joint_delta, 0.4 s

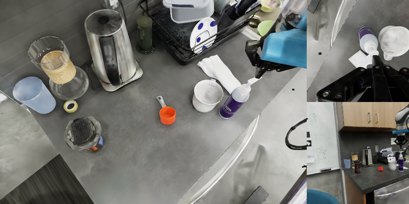R joints -2 -24 -4 -135 -3 112 53, 420 -56 251, 0 -1 -100, 85 52 -1, 0. Camera 379 322 643, 34 -30 -89, -66 -75 0

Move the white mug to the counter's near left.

R518550524556494482459540
